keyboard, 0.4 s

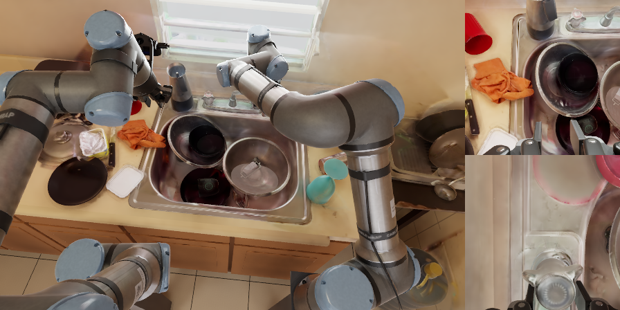R 122 872 849, 7 100 0, -7 1 -100, 42. L -204 598 567, 3 94 34, 100 -1 -8, 31. Camera 1070, 2 83 55, 100 -3 0

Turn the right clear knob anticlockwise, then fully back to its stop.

R> d10 r26 s2 q3 z20
